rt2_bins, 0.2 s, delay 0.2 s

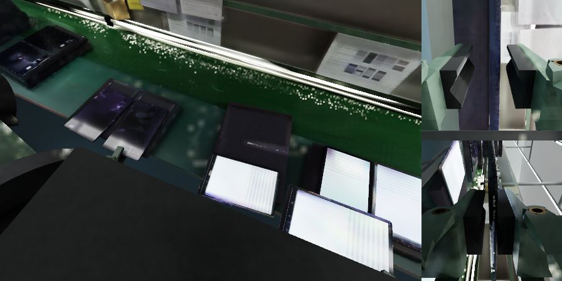R 208 -344 169, 32 95 -1, 1 1 100, 8. L 287 471 33, 99 17 1, -1 0 100, 27. Base. Head 23 60. Camera 100 25 710, 46 20 -86, 38 -92 -1

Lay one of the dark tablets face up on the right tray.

0 128 128 128 128 128 128 255 128 128 128 128 128 128 255 128 128 128 128 128
